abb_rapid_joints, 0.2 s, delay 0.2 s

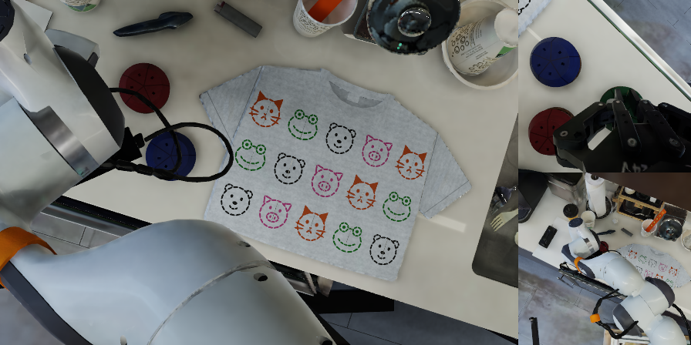R joints 38 46 4 -84 2 114 15, 475 432 220, -27 -12 -95, -41 91 0, 17. Camera 439 300 1010, 1 -15 -99, 1 -99 15
MoveAbsJ [37.7,46.2,3.5,-83.6,1.9,114.0,14.5], vmax, fine, tool0;
g_MoveTo 16.8;

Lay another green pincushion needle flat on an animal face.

MoveAbsJ [38.0,43.5,3.3,-87.9,2.3,117.1,16.8], vmax, fine, tool0;
g_MoveTo 16.6;
